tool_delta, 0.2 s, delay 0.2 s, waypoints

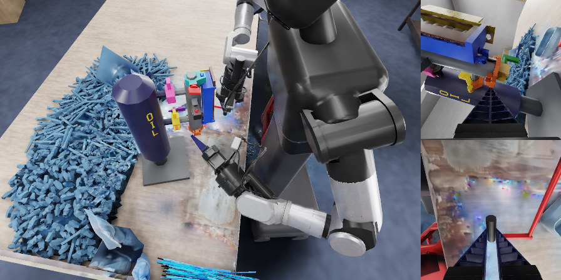R 73 853 705, -12 98 -13, -98 -10 15, 18. L -55 674 436, -62 -15 77, 10 96 26, 0. Camera 887, 0 85 53, 100 0 0

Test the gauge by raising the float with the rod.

R527501503493514507482 L500500500500500500500
